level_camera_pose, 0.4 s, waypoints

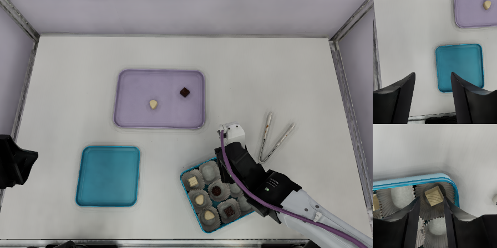R 123 707 112, -17 82 55, 96 1 29, 33. L -341 484 98, 7 66 75, 100 -1 -9, 50. Camera 760, 0 95 32, 100 0 0
R531677278483582555596501529033 L415621274507566575600499491050

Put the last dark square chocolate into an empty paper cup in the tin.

R529659280470568567594509533032
